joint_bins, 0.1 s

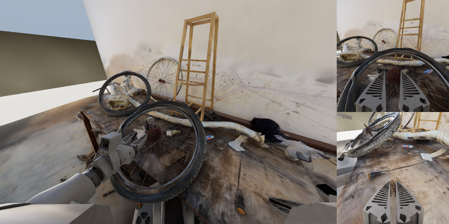R joints -159 -20 58 -128 33 -2 54, 25 -399 64, 60 43 -68, 55 -84 -4, 16. L joints 133 8 -14 -169 -14 31 -11, 251 175 222, 93 -26 -26, -27 -96 1, 50. Base. Camera -117 26 578, 86 0 -50, 0 -100 0

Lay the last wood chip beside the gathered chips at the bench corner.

129 145 126 125 124 130 131 29 128 128 128 128 128 128 128 107 128 128 128
